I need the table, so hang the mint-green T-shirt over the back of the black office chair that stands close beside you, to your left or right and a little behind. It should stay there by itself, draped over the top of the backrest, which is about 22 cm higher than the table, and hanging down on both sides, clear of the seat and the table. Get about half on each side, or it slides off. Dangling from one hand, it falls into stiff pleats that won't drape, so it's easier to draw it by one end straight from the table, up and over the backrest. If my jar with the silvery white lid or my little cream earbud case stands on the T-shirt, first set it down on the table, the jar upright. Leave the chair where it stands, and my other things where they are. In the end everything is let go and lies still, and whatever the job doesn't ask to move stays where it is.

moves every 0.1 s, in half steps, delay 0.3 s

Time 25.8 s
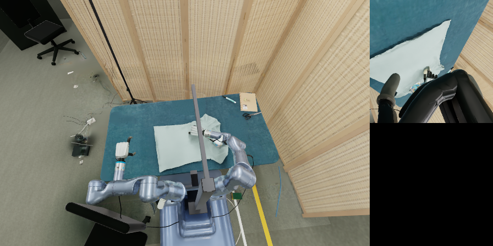C559 R514828418498600501402498520066e571740352 L400776368551565556484443581098e388712287

R505512492
R505510492
R505510494
R505512494
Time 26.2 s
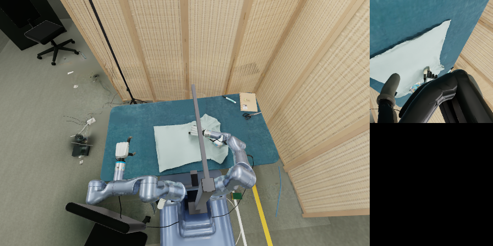C559 R514828418498600501402498520066e571740352 L400776368551565556484443581098e388712287

R505512494
R505510492
R505510492
R505512494
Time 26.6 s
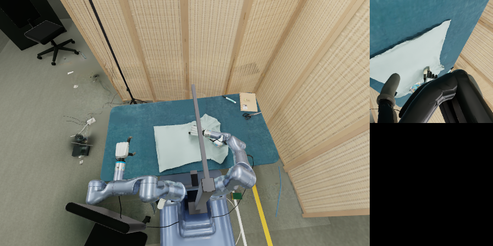C559 R514828418498600501402498520065e571740352 L400776368551565556484443581098e388712287

R505512494
R505512492
R505510492
R505510494
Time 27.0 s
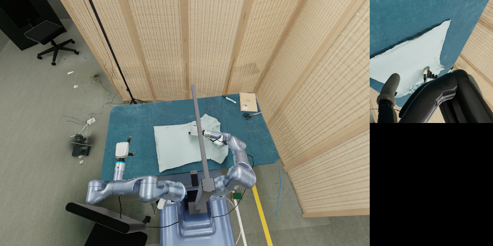C559 R514828418498600501402498520065e571740352 L400776368551565556484443581098e388712287

R505512494
R505512494
R505510492
R505510492
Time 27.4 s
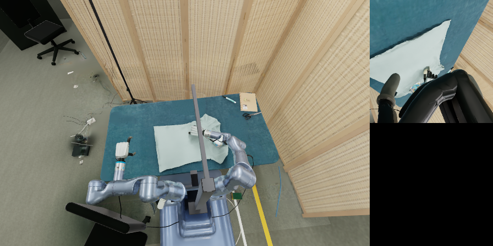C559 R514827418498600501402498520065e571740352 L400776368551565556484443581098e388712287

R505512494
R505512494
R505512494
R505510492
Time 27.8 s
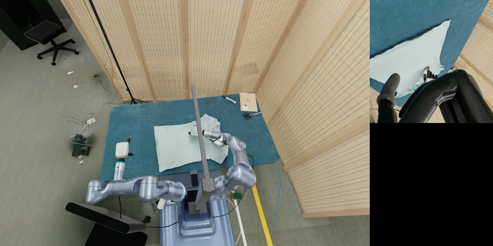C559 R514827418498600501402498520065e571740352 L400776368551565556484443581098e388712287

R505510492
R505510494
R505512494
R505512494
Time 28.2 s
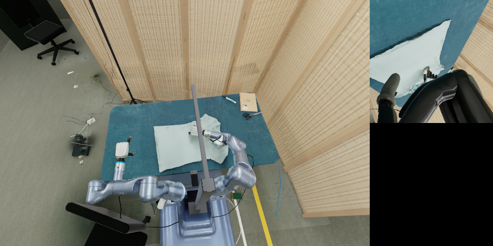C559 R514827418498600502402498520065e571740352 L400776368551565556484443581098e388712287

R505512492
R505510492
R505510494
R505512494
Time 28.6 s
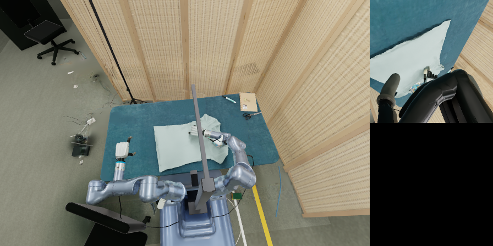C559 R514828418498600501402498520065e571740352 L400776368551565556484443581098e388712287

R505512494
R505510492
R505510492
R505510494
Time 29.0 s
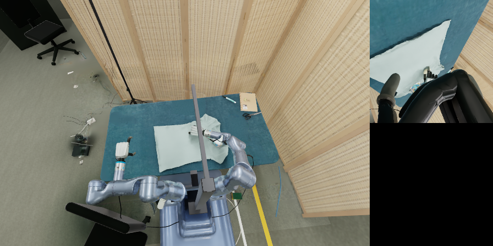C559 R514828418498600501402498520065e571740352 L400776368551565556484443581098e388712287

R505512494
R505506494498500496487
R505502492498500496487
R505504494496500498470
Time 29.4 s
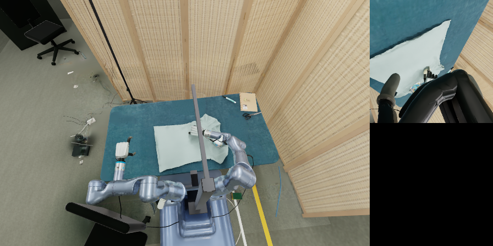C559 R514827418498600501402498520065e571740352 L400776368551565556484443581098e388712287

R504504496498500498476
R502504498500500498485
R502504498498500500485
R502502498498500500485
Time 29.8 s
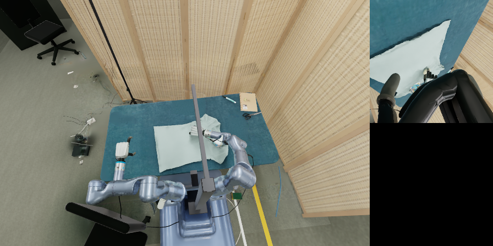C559 R514827417499600500402499520045e572739353 L400776368551565556484443581098e388712287

R500502498
hold
hold
hold
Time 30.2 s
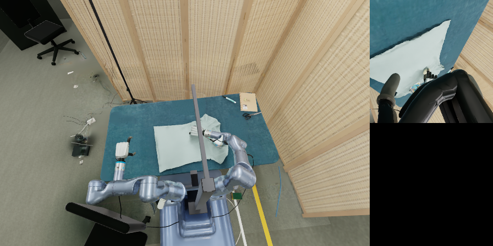C559 R514827417499600500402499520045e572739353 L400776368551565556484443581098e388712287

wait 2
R502480500
R504458500
R519442510502512500490
R532432522504522502490
R544434517500530504490
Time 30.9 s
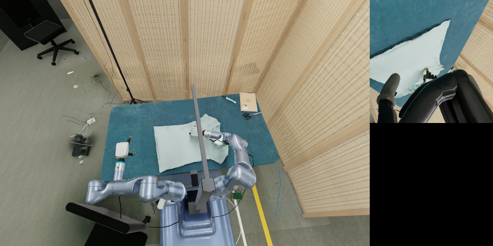C559 R515827416501600499402501519045e574736354 L400776368551565556484443581098e388712287

R552434522500530504490
R532456516500520504490
R511478513502508502490
R497490506
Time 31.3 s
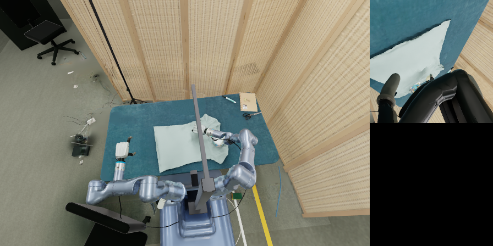C559 R522816417502600500405502532045e585725355 L400776368551565556484443581098e388712287

R497488510
R497488510
R497488510
R499492508
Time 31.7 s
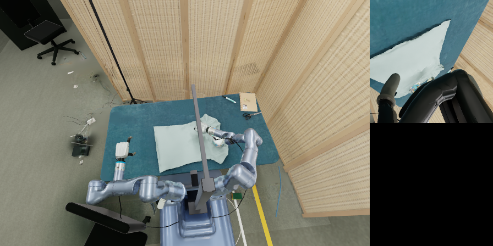C559 R525813418502600499407502537045e589723354 L400776368551565556484443581098e388712287

R500494504
R500496502
hold
hold
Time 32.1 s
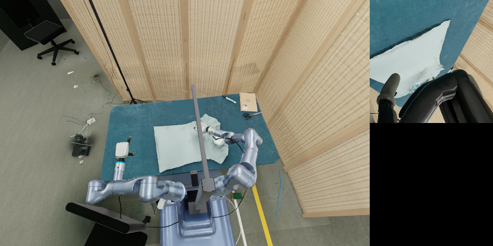C559 R524812419501600500407501537045e589723354 L400776368551565556484443581098e388712287

hold
R528502505498512500490
R555502510500522500490
R571502514498528502490
R567502511498528504490
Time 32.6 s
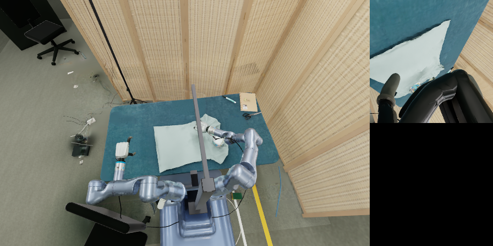C559 R525812419501600501408501538045e590723353 L400776368551565556484443581098e388712287

R567500513498526502490
R567502509498526502490
R567500511500528502490
R565502511498528504490
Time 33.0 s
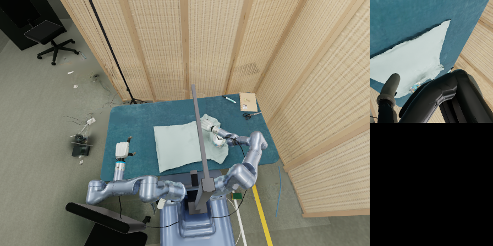C559 R538812422501600501416501554045e597724348 L400776368551565556484443581098e388712287

R565500513498528504490
R567498513500526500490
R567500511500526502490
R567502511500526502490
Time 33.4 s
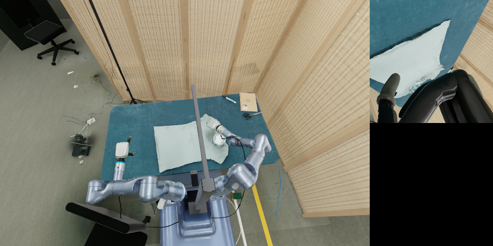C559 R552812424501600500427501568045e601725345 L400776368551565556484443581098e388712287

R569504512500528500490
R569502514500528500490
R571502512500528500490
R571502512500528500490
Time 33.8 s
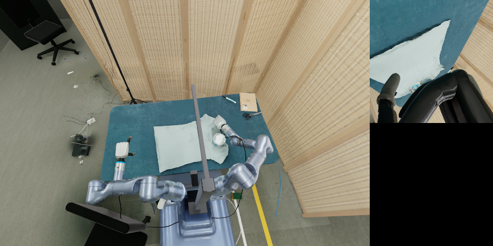C559 R565812427500600500441500580045e603725343 L400776368551565556484443581098e388712287

R569512512500528500490
R565520513500528500490
R549540507498518500490
R536548506498508500490
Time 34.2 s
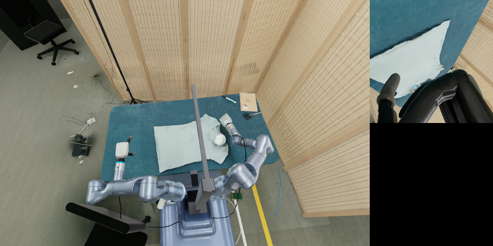C559 R579813430500600500458500591045e603725343 L400776368551565556484443581098e388712287

R520536500
R512530499500502498490
R508530503
R508534499
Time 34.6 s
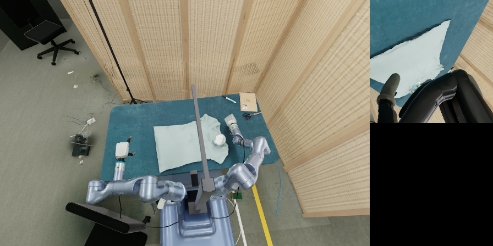C559 R589819431499600499468500595045e601730343 L400776368551565556484443581098e388712287

R506526501500502500490
R506522499
R500512500
R498510500
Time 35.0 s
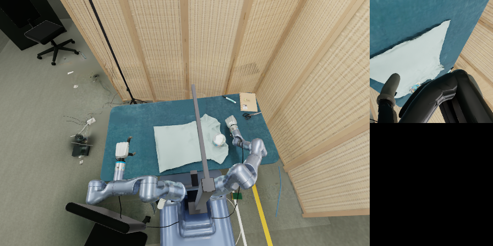C559 R591825432499600500470500595045e598735342 L400776368551565556484443581098e388712287

R498512500
R498516500
R498518500
R498514498
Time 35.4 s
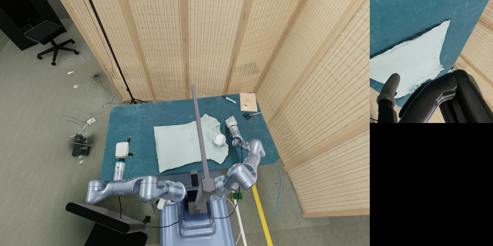C559 R591827432499600500471500596045e597738342 L400776368551565556484443581098e388712287

R498508498
R498506498
R498506496
R496506496
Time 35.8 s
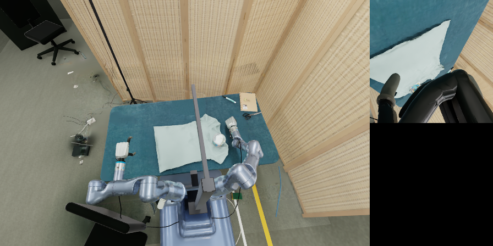C559 R592829432499600500471499596045e595740342 L400776368551565556484443581098e388712287

R496506496
R496506496
R496506496
R496506496
R496506496
R496506496
R496506496
R496506496
R496506496
R496506496498500500530
R496506496498500500530
R498506496498500502519
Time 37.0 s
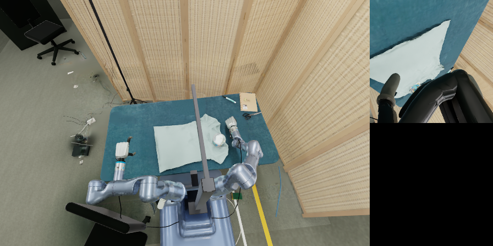C559 R592829432500600501470499596045e595740342 L400776368551565556484443581098e388712287

R499508494498500502507
R499508492496500502505
R499510492
R499508492
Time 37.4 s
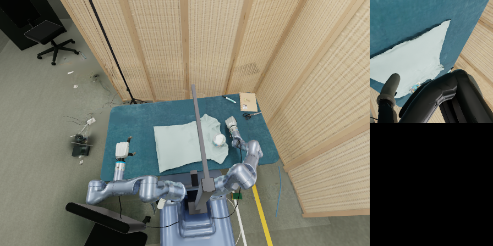C559 R591829433500600501470499595062e594740342 L400776368551565556484443581098e388712287

R499508494
R499508494
R499508494
R499508494
R499508494
R499508494
R499508494
R499508494
R499508494
R499508494
R499508494
R499508494
R499508494
R499480492
R499450492
R489420491502502502508
R483404488506504501508
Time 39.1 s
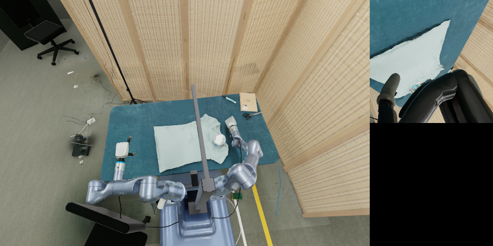C559 R591829432500600500470500595063e595739342 L400776368551565556484443581098e388712287

R465408470504504502513
R458408461502502502511
R454424461502502502513
R460440463504502500510
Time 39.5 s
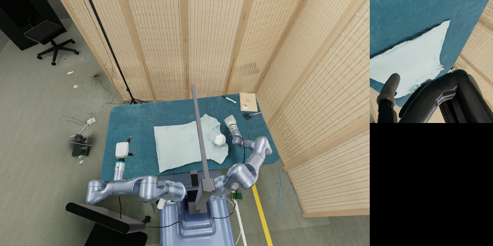C559 R587816427500600498469502595068e603727342 L400776368551565556484443581098e388712287

R460464461504502500508
R460474463502502500505
R458486463502502500506
R454494463502502500506
